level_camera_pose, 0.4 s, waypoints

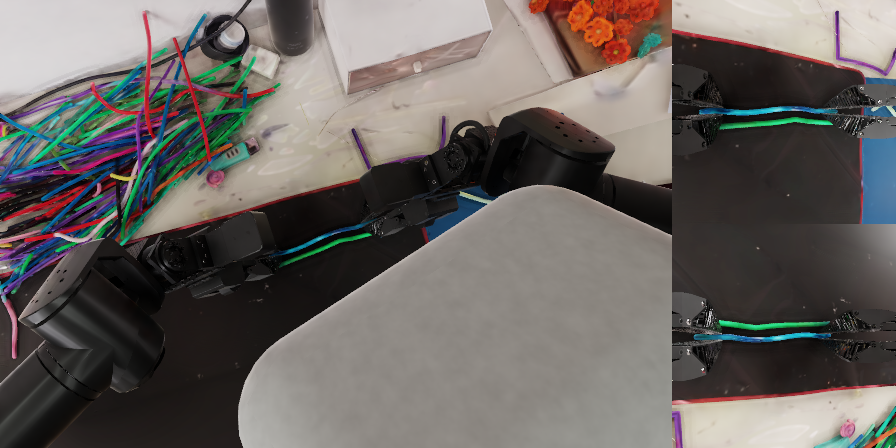R 48 849 139, -48 86 -17, -32 0 95, 4. L -92 852 91, 49 86 16, 31 0 -95, 5. Camera 868, 0 99 16, 100 0 0
R512712285452586483468500595004 L477713273549586516531500405005

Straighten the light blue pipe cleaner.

R513713286452587484469500595019 L475714273548586516531500405020
